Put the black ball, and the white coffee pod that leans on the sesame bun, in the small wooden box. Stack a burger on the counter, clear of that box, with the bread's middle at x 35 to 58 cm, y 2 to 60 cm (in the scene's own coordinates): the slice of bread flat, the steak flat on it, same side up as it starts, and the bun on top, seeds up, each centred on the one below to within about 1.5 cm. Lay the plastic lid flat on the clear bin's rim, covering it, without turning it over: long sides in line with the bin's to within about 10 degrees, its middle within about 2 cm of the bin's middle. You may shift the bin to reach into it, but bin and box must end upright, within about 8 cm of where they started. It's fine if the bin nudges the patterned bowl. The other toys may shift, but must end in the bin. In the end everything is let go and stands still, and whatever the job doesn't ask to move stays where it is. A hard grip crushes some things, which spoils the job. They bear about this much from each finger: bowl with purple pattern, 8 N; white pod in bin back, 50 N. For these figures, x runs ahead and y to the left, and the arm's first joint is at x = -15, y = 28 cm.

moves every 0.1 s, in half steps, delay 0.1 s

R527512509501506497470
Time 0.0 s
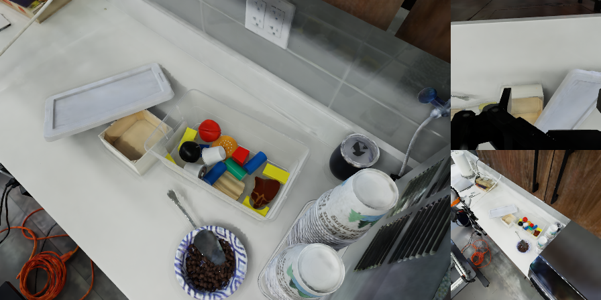C563 R393601300514598515428500569088e299525206

R553522517501512497470
R594538532501522495472
R629550539500528493482
R655558546499532491492
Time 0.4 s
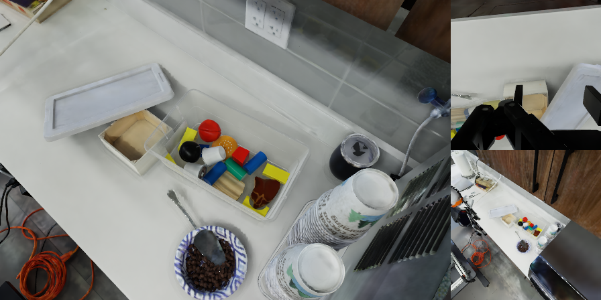C563 R398604302516597516431499573061e302524210

R669564551499536491500
R674564555499536491500
R675564557499536491500
R676562559498536489500
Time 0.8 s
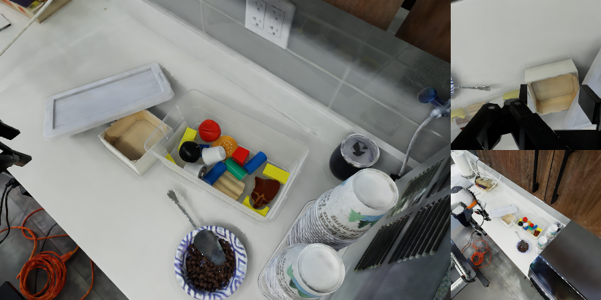C563 R419614308522597514444501583057e316524223

R676560559500538488500
R676558559500538488500
R676558559501536490500
R676558559501536490500
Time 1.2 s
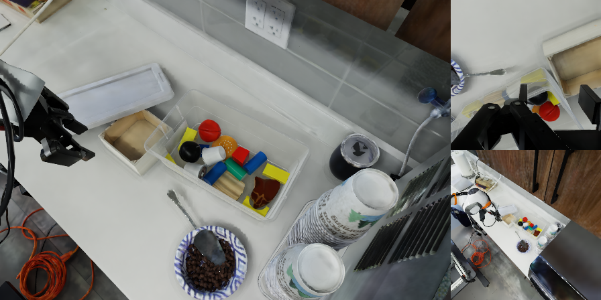C563 R441623315528596509460503592057e333529238

R679560559502536487500
R674558558502536487500
R668556557500534488500
R652550553500530488500
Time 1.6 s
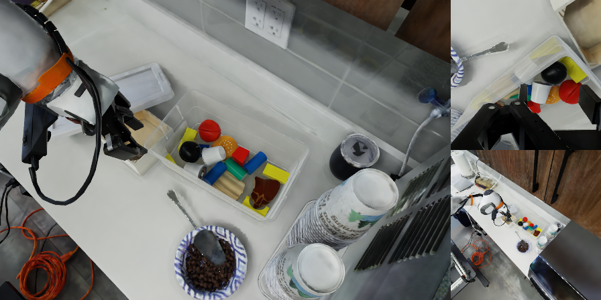C563 R463632322533594505477503597057e348541250

R637544548498528489500
R612532537498522492500
R591522531496520493500
R573514523497516495500
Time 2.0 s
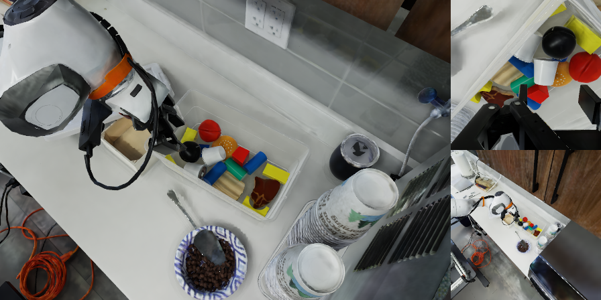C563 R480640328537593502489502599057e360555259

R560508517498514497500
R542502512498510497500
R529498506499506498500
R519496500
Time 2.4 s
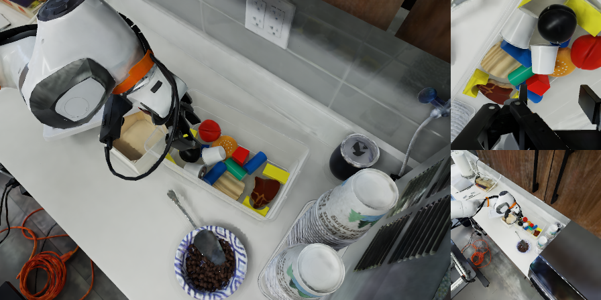C563 R487642331539592500493503600057e364564263

R512494497
R509494495
R506496494
R505498497
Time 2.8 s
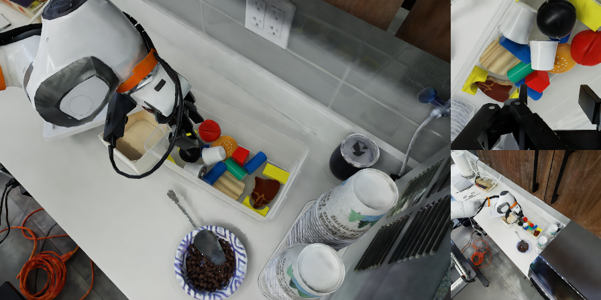C563 R489642331539592500494503600057e365566264

hold
hold
hold
hold
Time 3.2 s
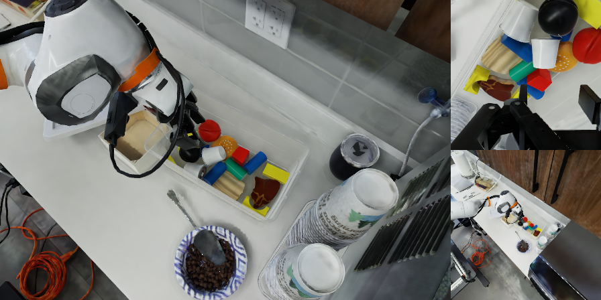C563 R489642331539592499495503600057e366566264

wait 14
R511522498
R523546500503500501500
R539574502504498500500
R553596505506496499500
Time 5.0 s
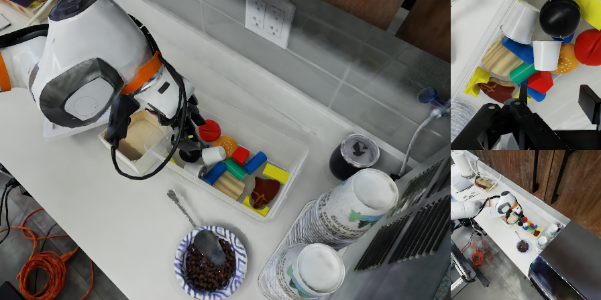C563 R490644330538592498496504600057e367568264

R557598512508494498500
R553594517507494496500
R544578522507492496500
R535564523507492496500
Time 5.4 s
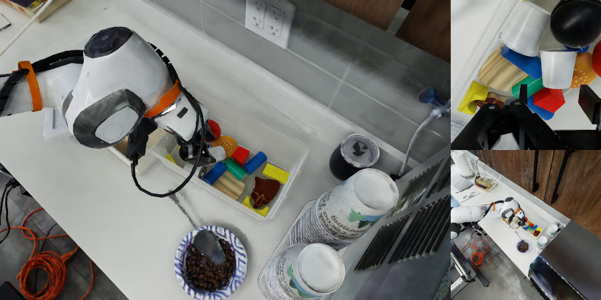C563 R495658329537593498497503600057e371577265

R529548524505492497500
R525538522505494497500
R521532520505494497500
R518530517505494497500
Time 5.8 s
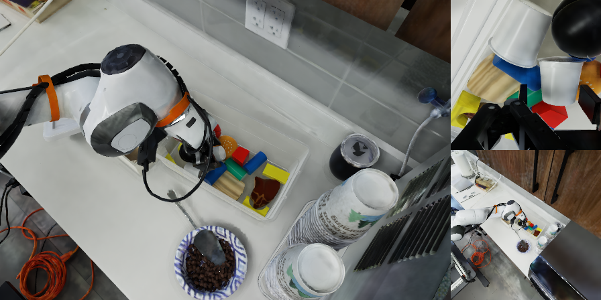C563 R497666330538593499496502600057e374585265

R514520515505494497500
R513512513505494497500
R513506513505494497460
R511504514505494497460
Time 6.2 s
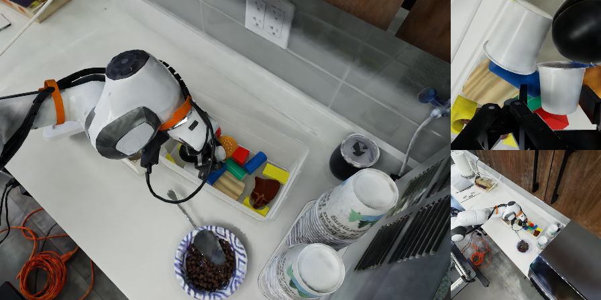C563 R498668330538593499496502600056e374588266

R510504513505494497460
R510508508503494498460
R508508505502496499460
R505508504502498499460
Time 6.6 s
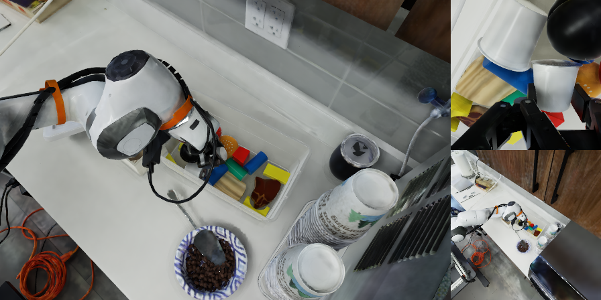C563 R499668331539592501494501600041e375588265

R502508503500500500460
R499508503
R497508502
R496508500
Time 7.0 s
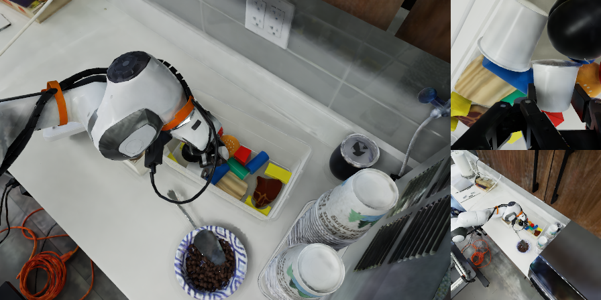C563 R500668332539592502494500600041e375590265

R496508500
R496508500
R495508499
R495508499
R495508499
R495508499
R495508499
R495508499
R495508499
R487494498
R482478497
R470456497
R461432498
R437392496499502505490
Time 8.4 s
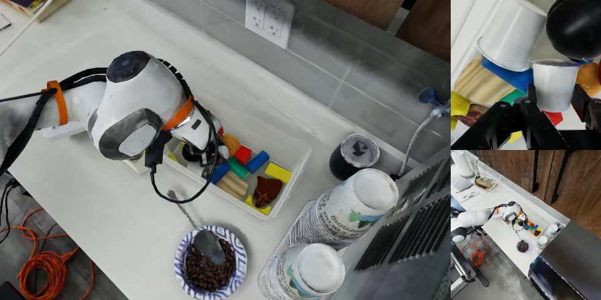C563 R500667332540592503494500600041e375588265

R416362493498504508490
R387344492497508514490
R362340488496512521490
R332360493496520533490
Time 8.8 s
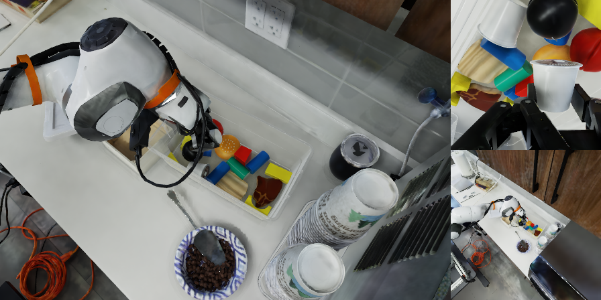C563 R494650336539592504493498600041e370576265

R313380497499524540490
R304424505499530548490
R306458508498532550490
R324516504496530547490
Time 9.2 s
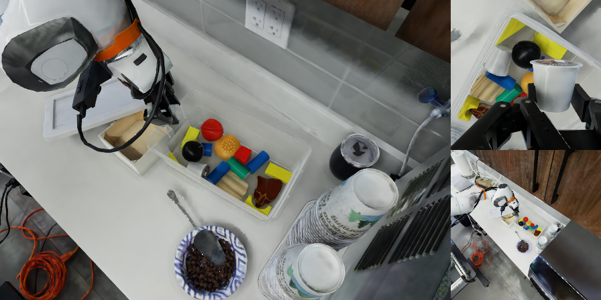C563 R472634340522597503502497600041e362562264

R346560498496528540490
R381598486494522529490
R404618474494518520490
R431608472495514510490
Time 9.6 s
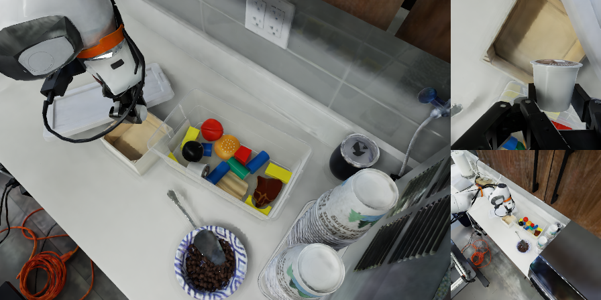C563 R452644344503600501512498599041e359560265

R450596472498512504490
R461580475498510501490
R465572477498508501490
R469558479498508501490
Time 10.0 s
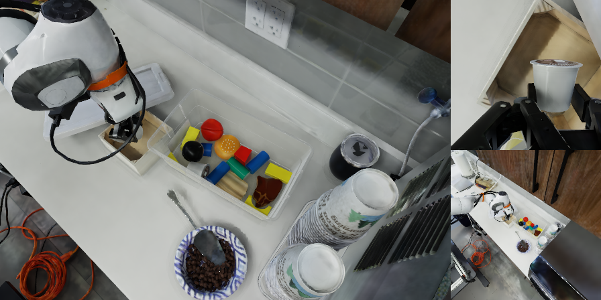C563 R447661342500600501514499599041e359560266

R472550482497508499490
R479528485497508499490
R482508485497508499490
R483494487497508499490
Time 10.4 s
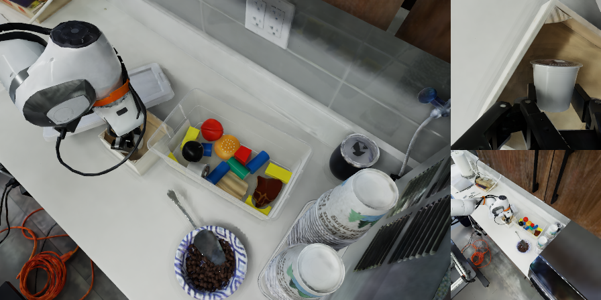C563 R445669341499600500514500599041e360562267

R483494487497508499490
R483494487497508499490
R483494487497506499490
R484494486
R486494485
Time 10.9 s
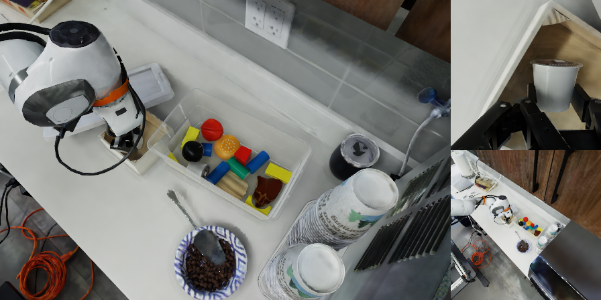C563 R444669341499600501516499599041e359561267

R490494487
R495494489
R502494492
R505494497
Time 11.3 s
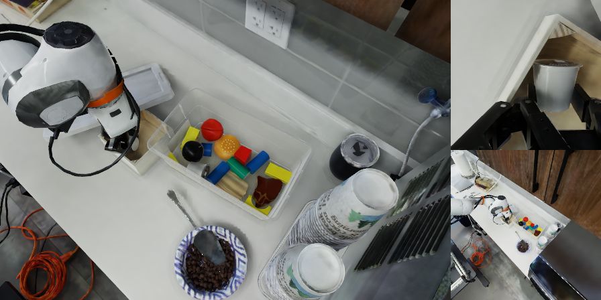C563 R442669340499600500517501599041e358559266

R507494500
R507496503
R504498502
R504500502
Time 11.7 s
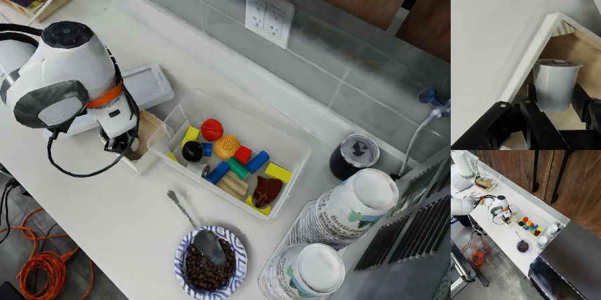C563 R442669339499600500517501598041e358559266

R504500502
R504500502
R504500502
R504500502
R504500502
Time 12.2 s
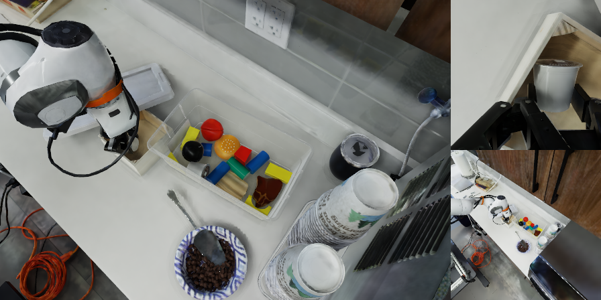C563 R442669339500600499517501599041e358559266

R504500502
R504500502
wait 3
R500504500
R500504500
R500504500500500500514
R500504500500500500510
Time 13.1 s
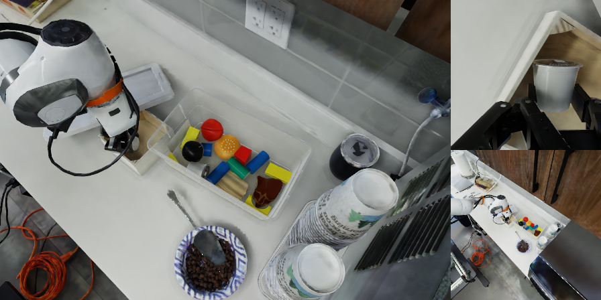C563 R443668339500600499517501599041e358559266

R500502500500500500510
R501502502500500500505
R501474502
R501448502
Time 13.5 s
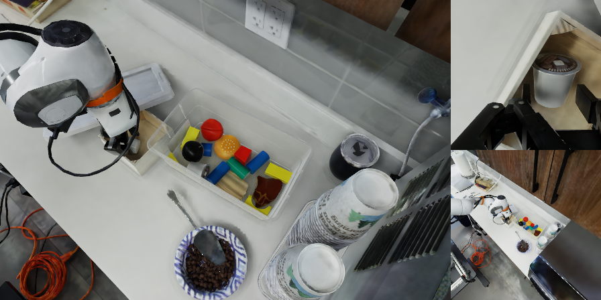C563 R443668339500600499517501599051e358559266

R500418500
R494396494
R501376486501490502500
R509364480502480499500
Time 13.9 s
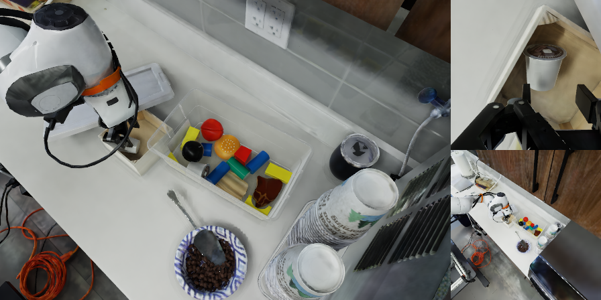C563 R445659341501600500516499599051e357557265

R531382470507454496512
R549402461509434492512
R565438453513414490510
R577464453516404488500
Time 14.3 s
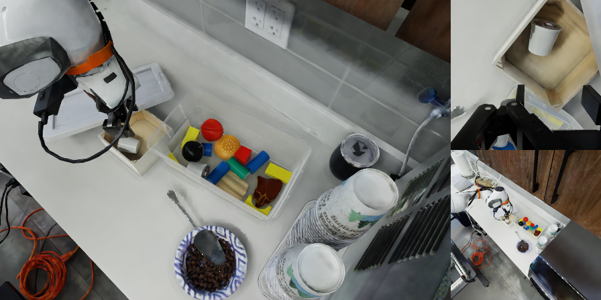C563 R451643338505600504493496600063e356552260

R584480458519396486500
R587488466524394485500
R588494475526392484500
R592500482527390486500
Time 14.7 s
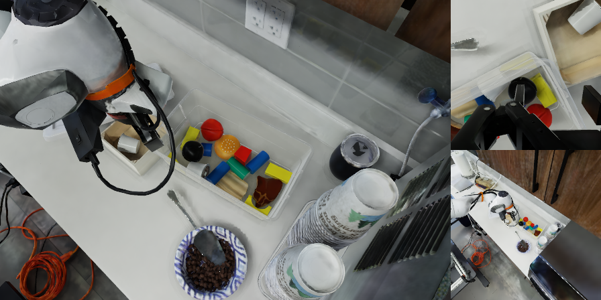C563 R464639329507599514444492583063e362553253

R589518493527396486500
R586534504524402490500
R564554517520424495500
R547564530516444500500
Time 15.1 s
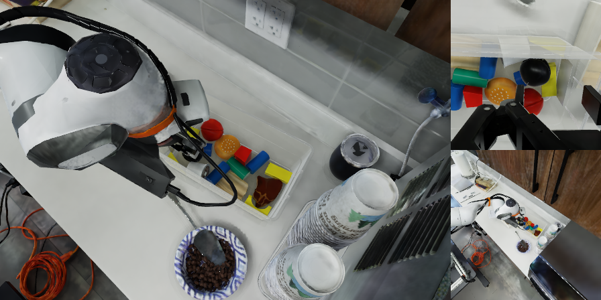C563 R477642324503597526410492543063e371560248

R528560539512466504500
R513552541510478505500
R507526535508488505500
R502506527507492503500
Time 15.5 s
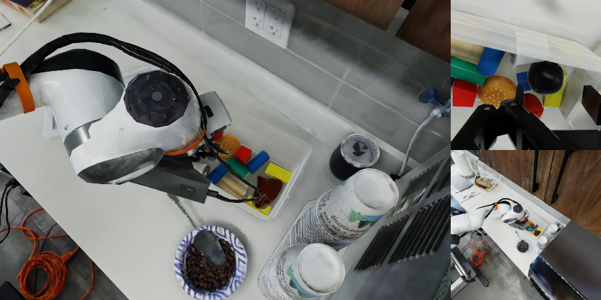C563 R482652326498596529404490526063e378573249

R500492519505496501500
R496486516
R494488513
R493490511
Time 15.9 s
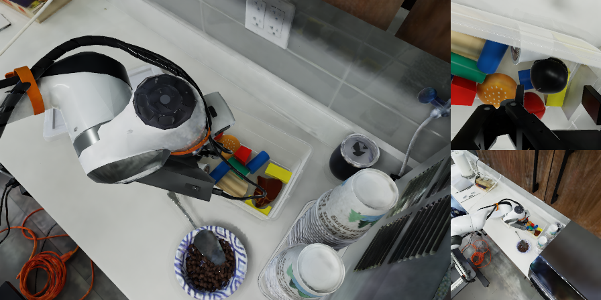C563 R483653328498595530404490525063e379577250

R492494510
R495496508
R496500505
hold
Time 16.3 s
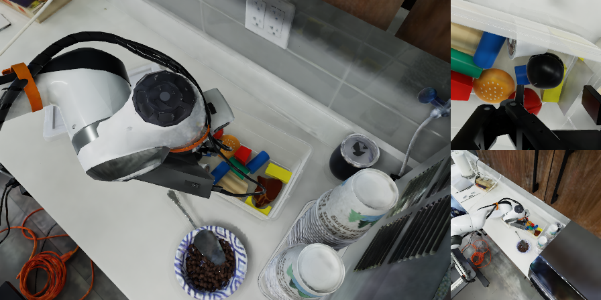C563 R482652329497595531403489524063e379577250

hold
hold
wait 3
R500526504498500504500
R500550512496500505500
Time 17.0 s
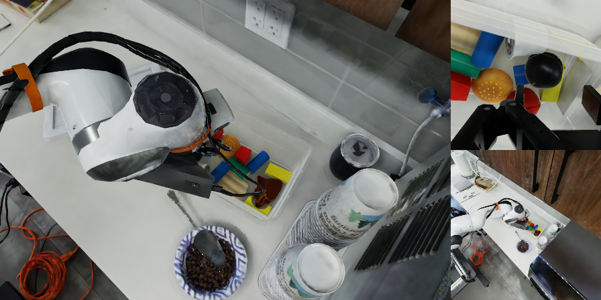C563 R481653329496595532403488523063e379577251

R501572518496500505500
R505586523
R505578520
R508566516
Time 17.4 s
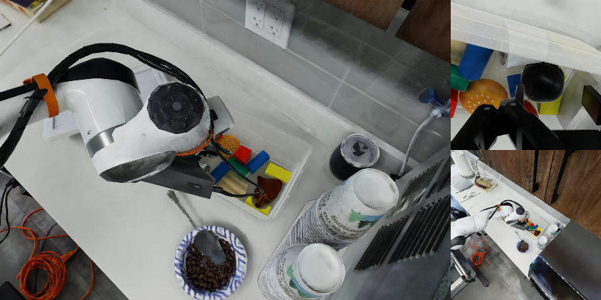C563 R480662332492595531404485522063e381584253

R513550513e504560518
R514540512497502495500e501554518
R517526508497502495500e501542513
R516516504497502495500
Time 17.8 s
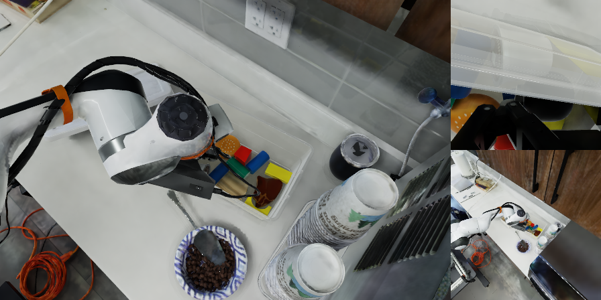C563 R479670334491594531404483522063e381591255

R515508498495502496460
R511502495495502496460
R510500494495502496460
R507502493493502497460
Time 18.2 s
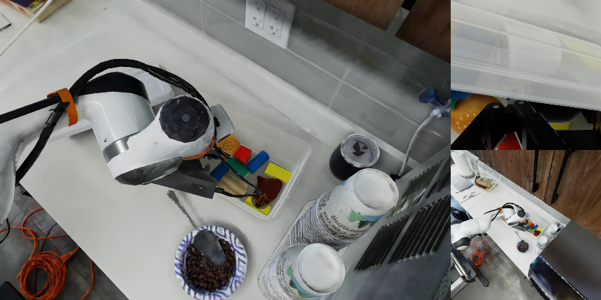C563 R480671335492594532404484522050e382594255

R503504493493502497460
R504502495495502499460
R502502496497502499460
R502502496e500496500
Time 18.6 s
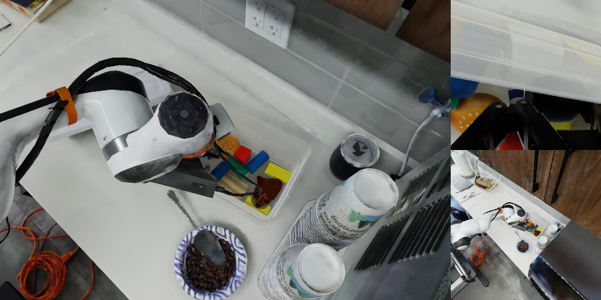C563 R481671335493595530404485522048e381595256

R502502496
R501502497
hold
hold
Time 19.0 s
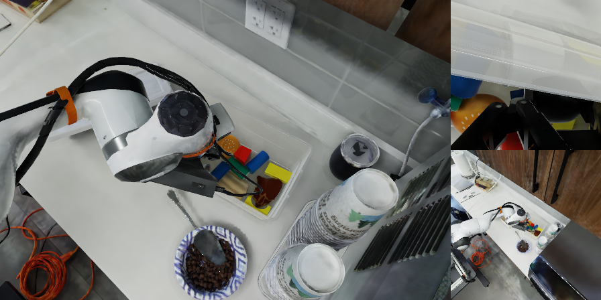C563 R481671335493595529404486523048e381595256

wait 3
R499482494
R500462488
R501440483502500499490
R500420477501500497490
R488384472501498495490
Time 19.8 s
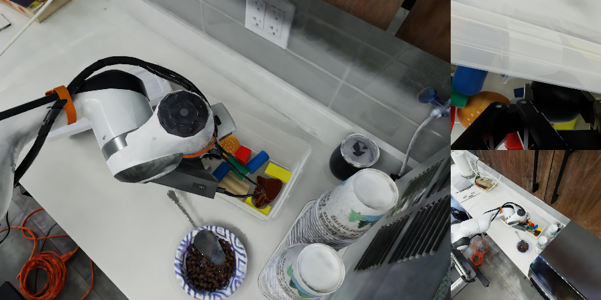C563 R482669334494595530404487524048e381593255

R474358469499494491490
R442346482493488488490
R414348494487482487490
R377376514475476485490
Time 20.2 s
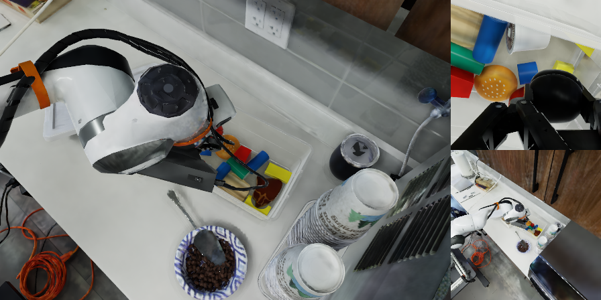C563 R482651332498595530403491523048e379579253

R353406531466472483490
R341452543460472485490
R342484547458474486490
R369530538462478488490
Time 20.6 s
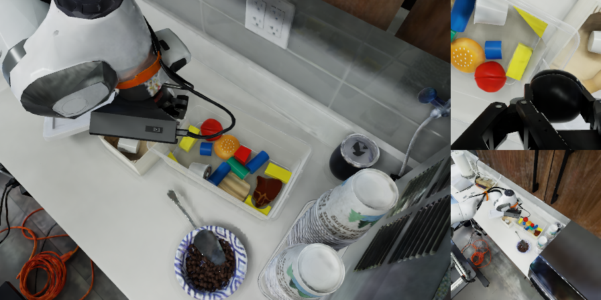C563 R465637340502599517401500511048e369562256

R395564527468482489490
R435592512477486493490
R465606505486490492490
R492600502493494493490
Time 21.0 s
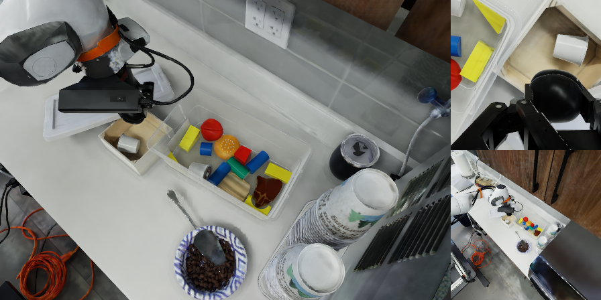C563 R449647346504600501400504502048e362559262

R505594504499496494490
R507582507501496495490
R506574513501496495490
R505562516501496495490
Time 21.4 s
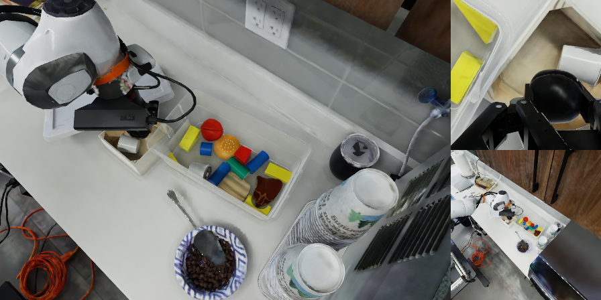C563 R449662345504600499400504501048e364564264

R503554517501496495490
R503532517501496495490
R503512517501496495490
R502498515500496493490
